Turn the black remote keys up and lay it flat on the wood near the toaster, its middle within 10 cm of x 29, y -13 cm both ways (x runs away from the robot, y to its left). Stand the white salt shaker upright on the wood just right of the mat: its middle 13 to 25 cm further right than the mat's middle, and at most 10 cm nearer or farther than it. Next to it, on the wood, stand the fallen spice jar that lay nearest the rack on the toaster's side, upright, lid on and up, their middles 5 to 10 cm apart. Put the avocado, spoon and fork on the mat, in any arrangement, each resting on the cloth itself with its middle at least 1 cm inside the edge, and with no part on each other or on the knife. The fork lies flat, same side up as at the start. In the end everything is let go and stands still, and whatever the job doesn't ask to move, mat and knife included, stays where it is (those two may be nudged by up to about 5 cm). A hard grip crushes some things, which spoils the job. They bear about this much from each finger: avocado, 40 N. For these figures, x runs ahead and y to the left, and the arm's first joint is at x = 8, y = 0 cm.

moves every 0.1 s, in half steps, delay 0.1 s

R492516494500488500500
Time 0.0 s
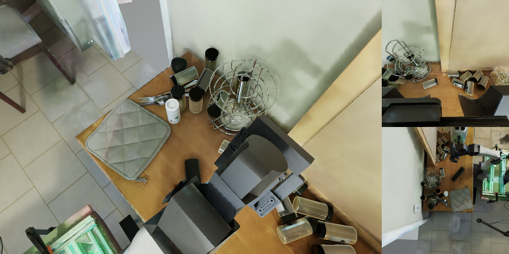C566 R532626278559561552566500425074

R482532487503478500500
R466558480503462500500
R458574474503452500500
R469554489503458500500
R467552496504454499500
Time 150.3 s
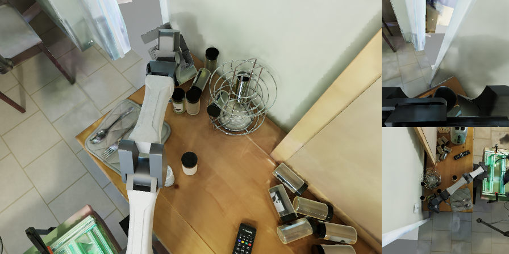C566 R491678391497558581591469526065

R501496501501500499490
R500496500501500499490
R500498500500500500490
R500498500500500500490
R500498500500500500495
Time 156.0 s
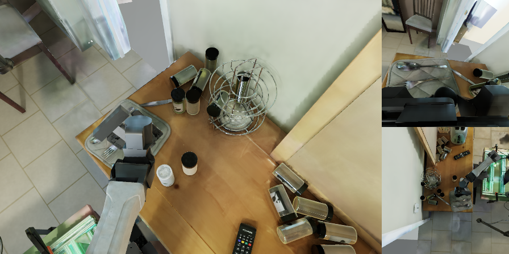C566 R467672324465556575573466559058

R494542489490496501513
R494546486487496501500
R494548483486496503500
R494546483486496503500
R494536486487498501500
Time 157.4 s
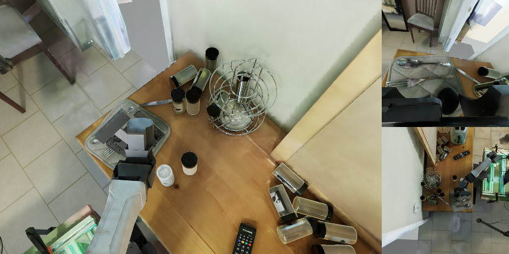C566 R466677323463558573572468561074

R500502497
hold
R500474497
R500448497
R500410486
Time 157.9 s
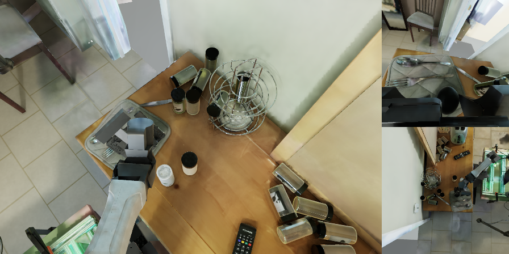C566 R466677322464559572573469562074

R502376479
R504358459510498501500
R505360442510498501500
R506376426506498500500
R505390419
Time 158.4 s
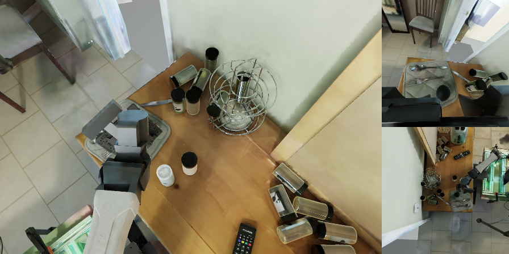C566 R467656316464559572573469561074

R502426442
R500456466
R497482486
R497488497
R499482504507496501500
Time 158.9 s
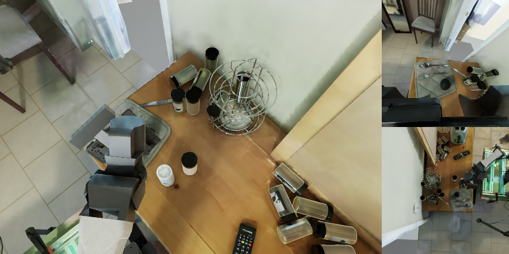C566 R468647307465561570573471562074

R499478510510496501500
R499478510510498501500
R499478510510498501500
R500480508508498500500
R501482510508500500500
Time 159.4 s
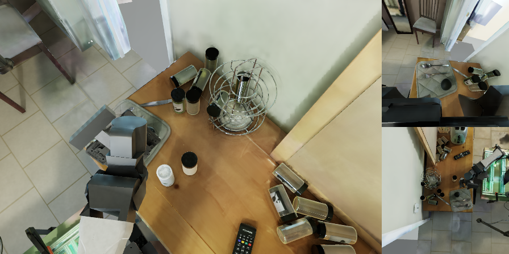C566 R467646307463561570572472563074

R501488507507500499500
R501492504
hold
hold
hold
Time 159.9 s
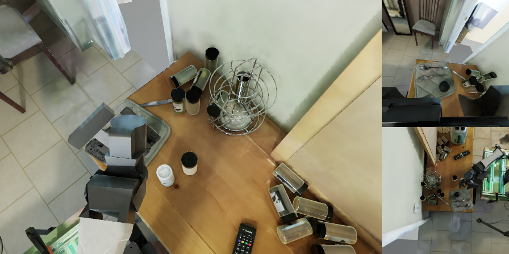C566 R468644308463558572572469562074

hold
hold
hold
hold
hold
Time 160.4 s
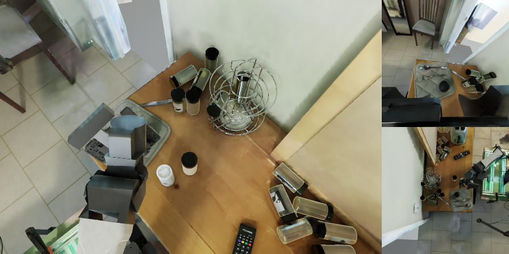C566 R468644308463558572572469562074

hold
hold
hold
hold
hold
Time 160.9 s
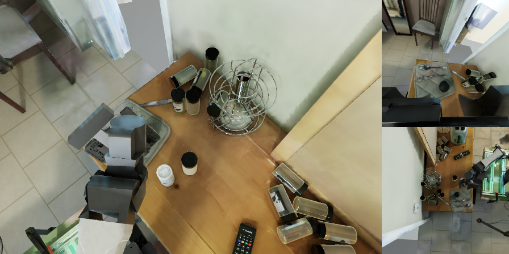C566 R468644308463558572572469562074

hold
hold
hold
hold
hold
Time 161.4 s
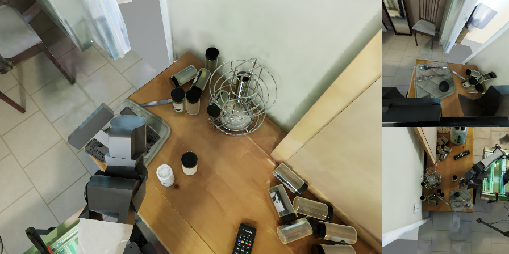C566 R468644308463558572572469562074

done
